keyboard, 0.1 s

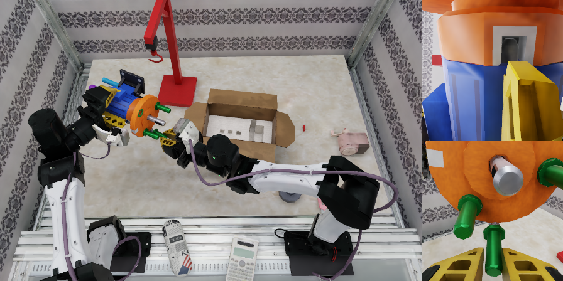R -136 692 401, -87 3 49, 49 1 87, 13. L -260 623 460, 56 14 81, -6 99 -12, 86. Camera 956, -2 87 49, 100 2 0

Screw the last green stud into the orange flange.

R> a1 x3 L> x40
